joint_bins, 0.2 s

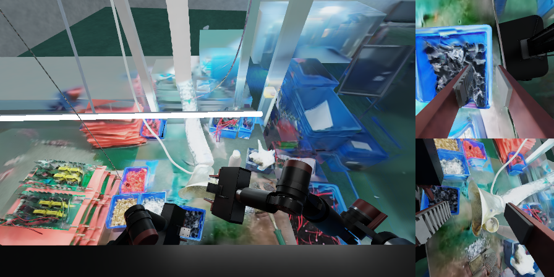R joints 133 -86 -139 -116 30 95 -14, 346 -12 264, 45 49 -75, 90 -24 38, 70. L joints -71 -97 148 -116 8 95 51, 238 86 80, 1 -34 -94, -98 19 -7, 30. Torso joints 661. Base. Camera 109 -3 817, 64 0 -77, 0 -100 0

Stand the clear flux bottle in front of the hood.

128 128 128 128 128 128 128 255 129 123 127 123 131 137 131 111 128 128 128 128
